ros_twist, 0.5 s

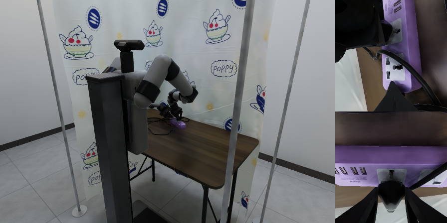R 513 77 55, 34 -16 -93, 40 92 -1, 33. L 532 155 42, 28 -77 -58, -65 29 -70, 0. Camera -645 -751 628, 73 59 -34, 63 -78 0

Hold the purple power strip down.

right_twist: {linear: {x: -0.007, y: -0.003, z: -0.025}, angular: {x: 0.00, y: 0.00, z: 0.00}}
right_gripper: {position: 0.001}
left_twist: {linear: {x: 0.000, y: 0.000, z: 0.000}, angular: {x: 0.00, y: 0.00, z: 0.00}}
left_gripper: {position: 0.000}
